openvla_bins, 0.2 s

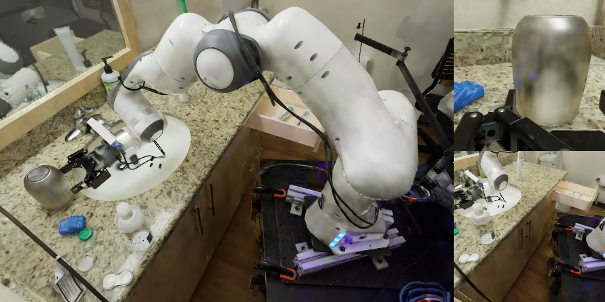R -459 91 703, -68 59 -44, -73 -50 47, 88. Camera 608, 0 -68 -73

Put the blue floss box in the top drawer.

138 100 114 128 128 128 255
